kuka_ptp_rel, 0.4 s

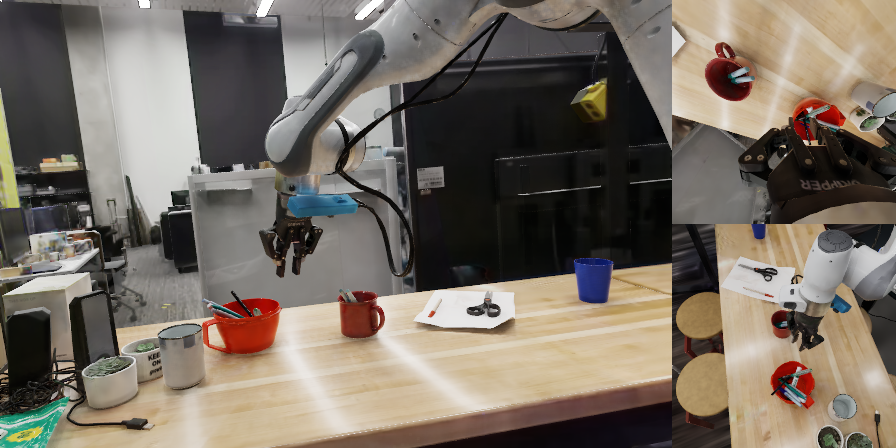R joints 7 21 -2 -105 2 141 7, 697 69 162, 22 4 -97, 5 100 6, 30. Camera -28 544 354, 76 -64 -12, -65 -76 -7

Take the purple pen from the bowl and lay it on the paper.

PTP_REL {A1 5.70, A2 0.40, A3 -2.99, A4 -6.68, A5 -17.50, A6 19.68, A7 -1.94}
